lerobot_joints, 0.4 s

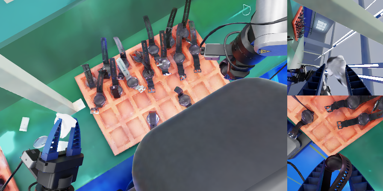R joints -9 -99 28 -136 106 -65 91, 207 -343 153, 2 0 -100, 76 -65 1, 44. L joints 38 28 1 -128 -34 -46 -85, 272 146 333, 70 -66 26, 13 48 87, 42. Camera 129 26 897, 19 -12 -97, -52 -86 0
{"right_j1.pos": -9.4, "right_j2.pos": -98.6, "right_j3.pos": 28.1, "right_j4.pos": -136.1, "right_j5.pos": 106.1, "right_j6.pos": -65.2, "right_j7.pos": 90.7, "right_grip.pos": 43, "left_j1.pos": 37.7, "left_j2.pos": 27.8, "left_j3.pos": 1.5, "left_j4.pos": -128.1, "left_j5.pos": -33.9, "left_j6.pos": -46.3, "left_j7.pos": -85.4, "left_grip.pos": 42}

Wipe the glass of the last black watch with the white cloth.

{"right_j1.pos": -9.2, "right_j2.pos": -79.4, "right_j3.pos": 38.9, "right_j4.pos": -123.7, "right_j5.pos": 123.8, "right_j6.pos": -66.4, "right_j7.pos": 88.2, "right_grip.pos": 0, "left_j1.pos": 37.7, "left_j2.pos": 27.8, "left_j3.pos": 1.5, "left_j4.pos": -128.1, "left_j5.pos": -33.9, "left_j6.pos": -46.3, "left_j7.pos": -85.4, "left_grip.pos": 0}
